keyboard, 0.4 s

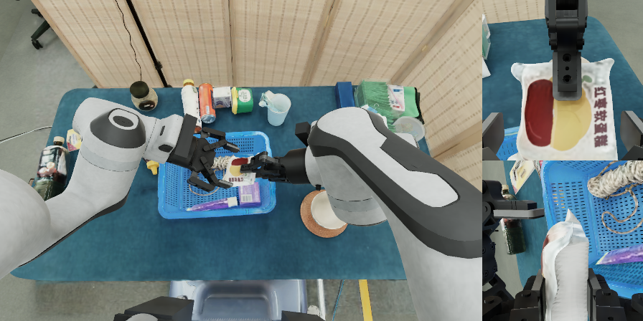R 17 569 207, -80 59 14, 58 81 -10, 26. L -28 572 218, 85 50 -14, -16 0 -99, 85. Camera 834, -1 92 38, 100 1 0

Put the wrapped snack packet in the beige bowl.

R> d26 f11 s5 x1 L> a47 r3 w17 i3 e4 j3
